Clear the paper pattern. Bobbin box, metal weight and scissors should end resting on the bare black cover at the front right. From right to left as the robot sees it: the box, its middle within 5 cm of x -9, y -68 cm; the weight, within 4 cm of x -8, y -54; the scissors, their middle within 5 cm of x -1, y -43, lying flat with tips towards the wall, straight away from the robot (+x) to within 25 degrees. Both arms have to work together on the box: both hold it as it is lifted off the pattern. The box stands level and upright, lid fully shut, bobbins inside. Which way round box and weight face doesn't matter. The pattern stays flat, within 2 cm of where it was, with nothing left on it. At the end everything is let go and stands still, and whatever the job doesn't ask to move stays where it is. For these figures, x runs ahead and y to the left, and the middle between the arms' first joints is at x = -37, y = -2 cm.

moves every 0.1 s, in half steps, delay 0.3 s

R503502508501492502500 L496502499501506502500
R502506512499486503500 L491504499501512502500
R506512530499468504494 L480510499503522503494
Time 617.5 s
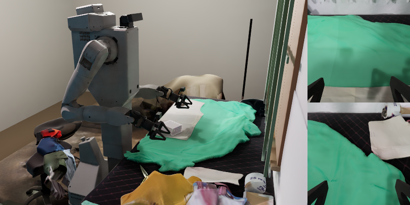C520 R519687619587539470468499405089e371673676 L564683731587535466463500407089e413674783

R509516543499456509494 L472516504505530507494
R511518549497450510491 L467518508507534508492
R511518547495448510495 L467516508508536505495
R515514548495446508492 L465516504508538505492
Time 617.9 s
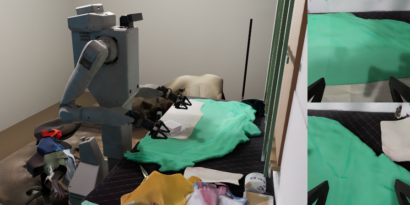C520 R520689629590543494493501400082e369672664 L559686730579539452449499414082e415672793

R515516548495444508495 L466518506508538505494
R516516545493444509492 L469518507508536505492
R516516545493444509494 L466522506509536507495
R518512544491446505491 L466522506510538505492
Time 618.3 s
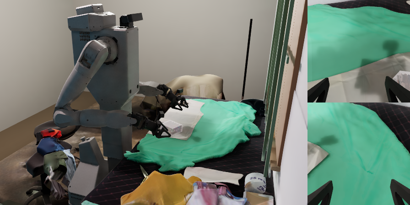C520 R522692640585547523525501403073e369671645 L553689730564544437430499428073e419668808

R521510539491448505495 L467520508510538503495
R521512539491448505492 L467520508510538505492
R523510534491452503495 L466520506512538504495
R520504514489468500500 L482512502507522502500
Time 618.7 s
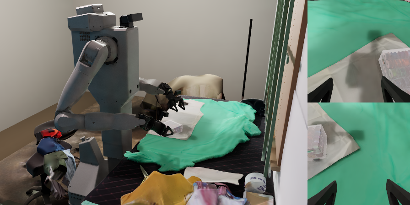C520 R523695653567552553561502421063e379669624 L546693731545550426414500448062e426662822

R520504514491470499494 L482512504506522500495
R512506510494478500494 L485508501504516501495
R514510521492472503500 L478514504507524502500
R514504510494478500500 L489506504504516501500
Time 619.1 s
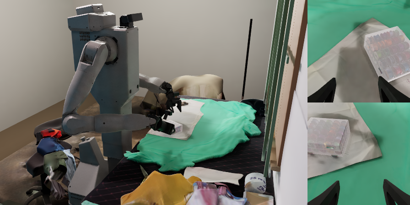C520 R525696661549555568581501441055e392668613 L540696731529555422406499465055e433656833

R518504521494470500495 L485510505508524499494
R516504509493476498495 L490506502506516498494
R519508518492470501500 L482512502506524500500
R516504514494478500500 L491506503504516499500
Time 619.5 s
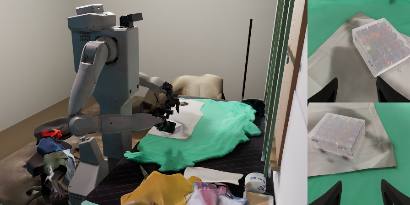C520 R526698667534558574591502458050e401667608 L536698732517558421403499478050e438653837

R522504524493470498495 L487510505508522499500
R521508535493460498495 L478512504508528499500
R522508530493464498495 L480510503506526500494
R528498518494478496500 L494506506506518498494
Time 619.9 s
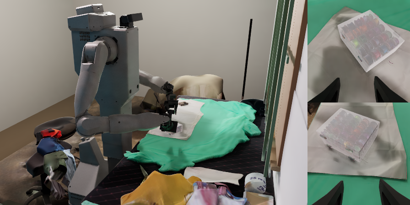C520 R527700672518561577597502476045e412667607 L532700732507561421400499490046e444651841

R519496499495490498500 L499504504504510499500
R508500493
R503504490
R500506494
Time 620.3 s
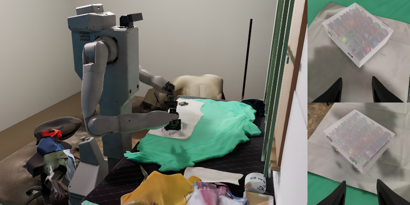C520 R529700678503563578600501495040e423667607 L529702732496564423400499504040e449648843

R500506494
R501504496
hold
hold
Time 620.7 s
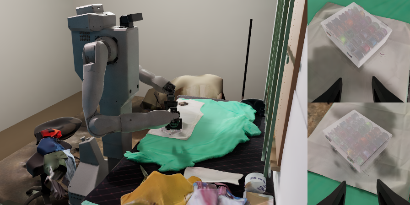C520 R530700678503563577600501495040e424667607 L529702732496564423400499504040e449648843

hold
R500516506 L499514492
R501532515 L496528484
R499554528 L495548470
R499566543 L496560461
R497552546 L500544460
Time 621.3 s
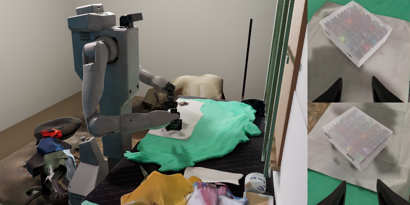C520 R530703677503565576600501496040e424668608 L528705731495565424400499506040e450650842

R500532540 L506524464
R504512535 L507506466
R509502531 L507500468
R508498527 L506500475
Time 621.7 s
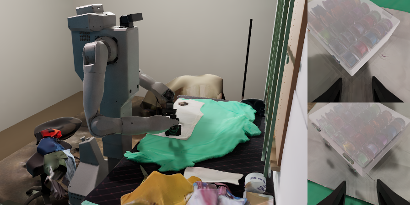C520 R528715685501564577600503496040e424670613 L526715724494564424400498506040e450655837

R506498521 L501502478
R505498513 L500500489
R502496510 L500500494
R501496508 L500500494
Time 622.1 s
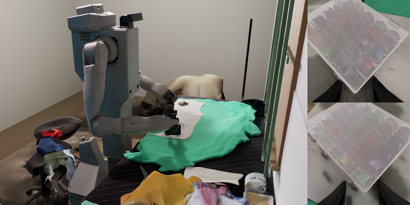C520 R530715689503564577600501496040e425672615 L527715720495565424400499506040e451658834

R501498508 L500500494
R501498508 L500500494
R501496508 L500498494
R500498506 L499498496
R500498506 L499500496
R499498504 L499500496
R499500503
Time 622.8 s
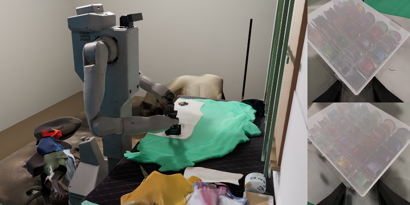C520 R530715689503565576600501495040e425672616 L527715719495565424400499506040e452658833

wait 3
R499500503 L501500496
L501500496
hold
hold
R499490509 L500492494
R500484511 L500484494
R500464511 L502466493
R498446513 L501448491
R498428513 L498428488
R498422513505498496500 L499416485495502498500
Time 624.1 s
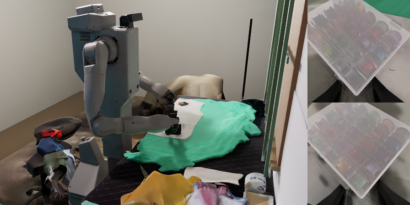C520 R530714689503566575600502494040e426672615 L527715719495566425400497504040e452658834

R497444514506498498500 L499438485493502498500
R495472515504496499500 L497466486493502498500
R490492514 L493486488
R491494516 L494486489
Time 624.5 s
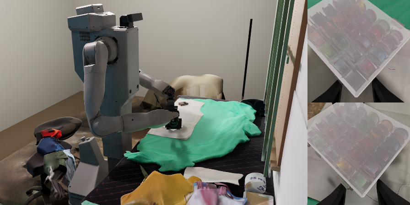C520 R532703689505566575600500493040e426671614 L528704719496567426400499504040e453656835

R493492515 L496486489496502499500
R493492515 L496484489496502499500
R492492513 L496484489494502500500
R492492513 L498484488493502498500
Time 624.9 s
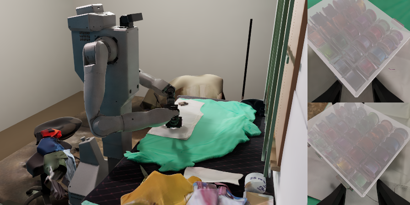C520 R531703689505566575600501493040e426671613 L528704719496567426400498504040e453656836

R493492515 L496484489493502498500
R493492515 L496482489493502498500
R493490515 L496482489494502500500
R492490513 L497482486494502500500
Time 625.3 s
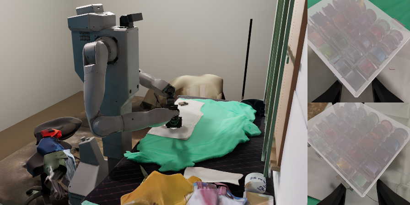C520 R531703689505566575600501493040e426671613 L528704719496567426400498504040e453656836

R494492513 L497482486493502498500
R494492513 L498482488493502498500
R494490513 L498482488494502500500
R494490513 L498482488494502500500
R494492513 L497482486493502498500
R494492513 L497482486493502498500
R482490498504502501500 L492482471494508500500
R472490481504506501500 L484482455494512500500
R458492462504512501500 L479480435493516498500
R451498454504514499500 L475478426493518498500
R448498451504516499500 L473478420494520500500
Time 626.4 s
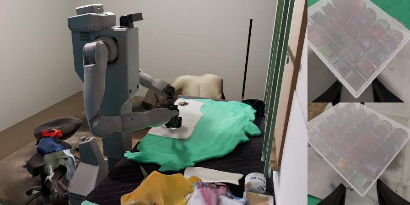C520 R530702687506566575600501491040e422670612 L527705717494567426400498506041e455657834

R463498475504508501500 L484476444492514501500
R464496477504508501500 L484474444491514499500
R461492469504512499500 L477480436493516498500
R451490452504516499500 L471480421494520500500
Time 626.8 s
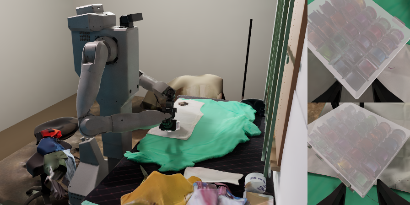C520 R522703675515566574598501480041e410667607 L522705705486567427401498517041e460662829

R458502473503508501500 L480474439492514501500
R460502476503508501500 L481474441492514501500
R457494471504510501500 L476478434492516501500
R449490455506514500500 L471478419492520501500
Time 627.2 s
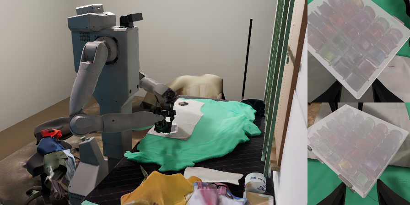C520 R516703666522566572596500470041e399663603 L518705696479567429403498526041e465665822

R460498476504508501500 L478476440492514501500
R461498480504508499500 L479476442492514501500
R458492473504510499500 L476480434494518500500
R448488457504512499500 L469478415492522501500
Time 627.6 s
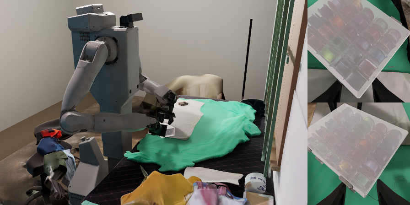C520 R510703656529566569592501461041e388658600 L514705686473567431406498535041e471669815

R461496480504506501500 L477474438492514501500
R462496482504506499500 L478474440492514503500
R457492475506510498500 L473480431494516502500
R451490458506514498500 L466478412492520501500
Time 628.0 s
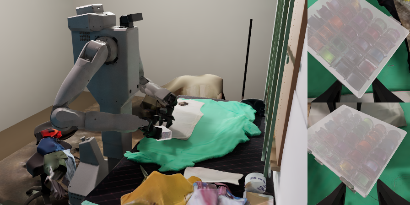C520 R503703646535567565588500452041e377652598 L511705675466567434410498544041e476672806

R446498458504514501500 L465472409490520502500
R448498462504514501500 L464472413491522503500
R448496463504514499500 L464472413492522503500
R448494463504512499500 L460472414492520503500
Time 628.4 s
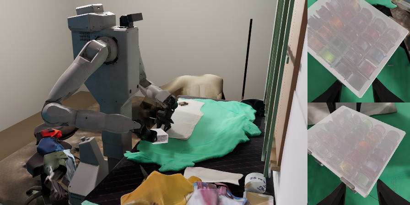C520 R497702636543566562582500443041e367646598 L507706664460567438415498553041e481675795

R445496467504510499500 L457474416492518503500
R446496469504510499500 L453476417491518503500
R445498471504510499500 L450478420492518503500
R444496474506510498500 L448478421492518503500
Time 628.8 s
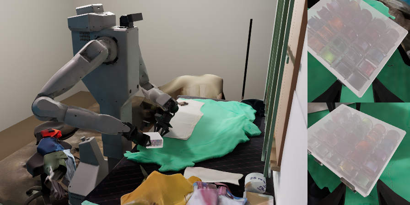C520 R488703624550566556575499434041e356638600 L501705651452567444422497563041e486676782

R444498474506510498500e448492555 L446478422492518503500
R444498474506508498500e450504567 L444478422492516503500
R444500476506508498500 L444478422492516503500
R446498475505508496500 L446478422493516505500
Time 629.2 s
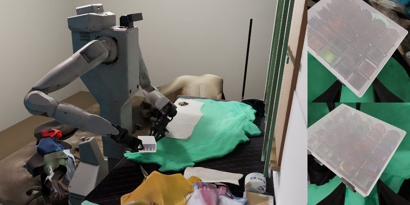C520 R477703613555567550567499426041e346633605 L493706638446567449430497571041e488677769

R447494472505508496500e467516574 L443476421493516505500
R447494472505508496500e472530587 L443476419492516503500
R450496474505510496500e478536593 L445476420492516503500
R449496472505510496500 L443476419492514503500
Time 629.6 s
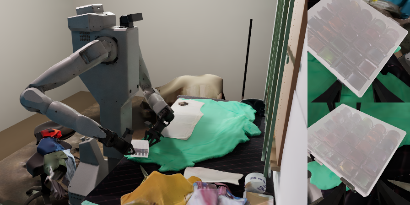C520 R466704604559567545560500420041e339634617 L485707627441567455437496578041e488677756

R452496473505510496500 L443476419492514503500
R454494474503506497500e497524561 L442476421493514505500
R476492494e511544564 L459474445493510505500
R487506500504502494500e521552563 L468486454492506503500
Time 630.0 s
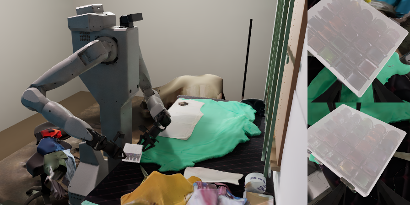C520 R456705594564566538551500414041e335639631 L477708615437567461445497583041e488675743

R492514503506500494500 L472500459492506503500e507486466
R487516500505498496500 L468504454493506505500e507484461
R496502506503494497500e527542539 L476486464493504505500
R509502514502494495500e537554550 L483484472493500505500
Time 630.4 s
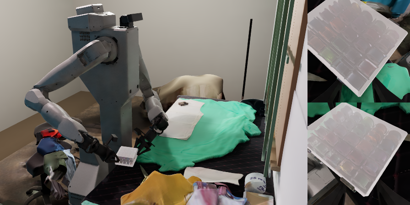C520 R449708589567566534545500411041e336644640 L472711608435567465450497587041e488673734

R519510517502496493500e540556547 L488492479493498505500
R516514522504494494500 L487500481493498505500
R514508521503492497500 L486494479492498503500e509494495
R513506519503492497500e527530522 L484494478492498503500e511494494
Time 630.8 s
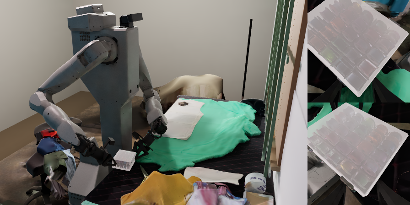C520 R447712587567566533545500411041e340650646 L471714606434567466452497588041e489671731

R516502522502492495500e532536529 L489496483492498503500
R522502524504494492500 L495498485494498502500
R516506526505492496500 L491504486
R513506523505492496500e523522517 L491502486
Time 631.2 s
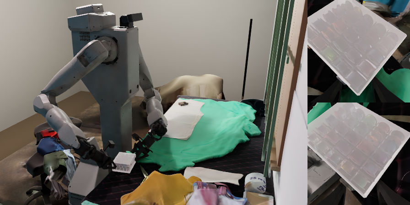C520 R447714586567567533545500411041e343654650 L470715605433566466452498588041e490670731

R513506523504492499500e523522517 L491502486
R513506525504494499500 L491500488e503498497
R511504524504494499500 L491500488e501498497
R508504523504494499500 L494500489
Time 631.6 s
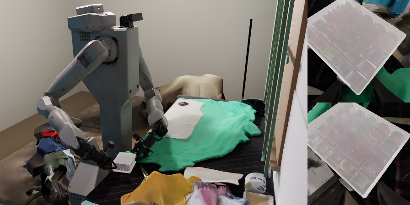C520 R447715586567566534546499411041e346657652 L470715605432565466453498588041e491670730

R510504522504494499500 L494502489
R510504522504494499500 L494500489
R510504522504494499500 L494500489
R509506524504494499500 L494500489
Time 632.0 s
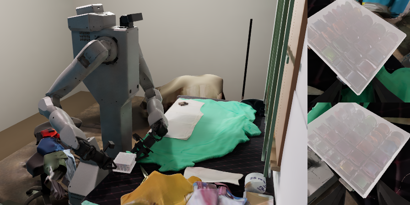C520 R447715586567566534546499411041e348658653 L470715605432565466453498588041e492670730

R510504522504494499500 L494500489
R510504522504494499500 L494500489
R510504522504494499500 L494502489
R511504524504494499500 L494502489
R503504520504494499500 L499500492
R497504516504494499500 L505500496
R484502508504494501510 L520498503496496499510
R468500501504494501510e510510516 L535498513496496499510
R468480495504492499512e509508512 L551488530498494501511
R477460485501496496507 L564482547501492502506e537500555
R497440491499490496507 L579472565501484502506e539504579
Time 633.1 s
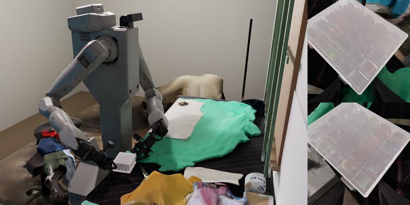C520 R445714589567564539550501413049e348658654 L471715604433564463452500588050e493670733

R509426501497486499500 L591464575501480502500
R531444533495482504500 L595458580501476502500
R544466556491482510500 L590462582501476502500
R557486579488482513500 L579462584499478503500
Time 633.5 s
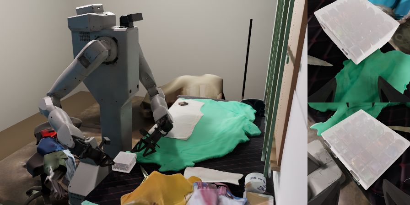C520 R443705589566561544555502416058e348658654 L484708614435563457444500583057e498671744

R560492584486484514500 L579464584501478502500
R564492581486484514500 L575470590501474502506
R563490579485484512500 L573474595501468502506
R565490574483484511500 L555490610504462501505
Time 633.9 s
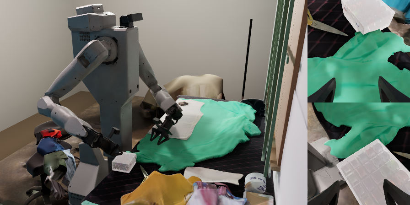C520 R454701605555568548564502424058e347658653 L502699628443562446432500573057e502671762

R569488573483484511500 L539506620506458500500
R556492554478480515500 L525512621505460502500
R529492515482488509500 L509516584505474502500
R520494503480488509500 L512514585505472502500
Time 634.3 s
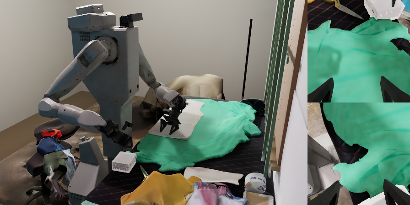C520 R466701625542576549573504432058e349659650 L517692646461563432414502551064e498671781

R506502487468480518500e509478401 L529502596504460501500
R495508487462470524500e512462364 L539492620503452501500e405492601
R485504454452466526500e515448341 L534516641508450504506e391486605
R481510443442462527500e525436329 L532518648508446504506e379482601
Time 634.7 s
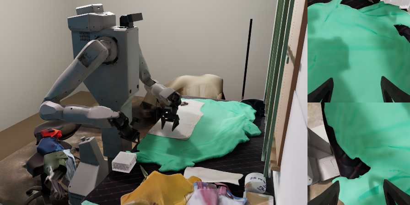C520 R471702632529585544580503440058e352659639 L522692661477563426405501531064e487671799

R479518448438462529500e534430330 L533510654508442504505e369478597
R478524446434464528500e545426332 L539508667508436504500e359474592
R481536437431470527500e554434349 L548508678510430503500e350470584
R483546430430478525500e560444367 L548510691510426505500e339468573
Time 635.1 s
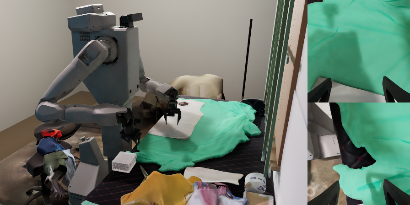C520 R469704628512595528588502453058e355653621 L528694679496565424400500506070e473670811

R485540423443484519500e548452397 L550510701510422505505e330468560
R487528417457492511500e529458428 L551510711510418505505e324470543
R488510413476498504500 L554510719511414507500e322472524
R487496417491500499500 L553508723509412507500e325478504
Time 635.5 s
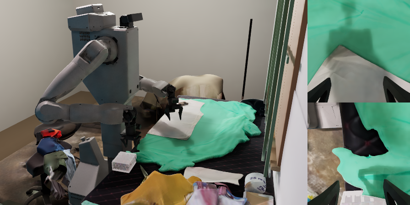C520 R464711624497600499594502465058e359646604 L536694697516567427402500479072e457668819

R480496416 L550510726509412507500e331482487
R466504412 L548512725510414509500e346490469
R467506403494500502500e477452477 L541512713508418510505e366496453
R471504402e480456480 L529514685503428509505e393504441
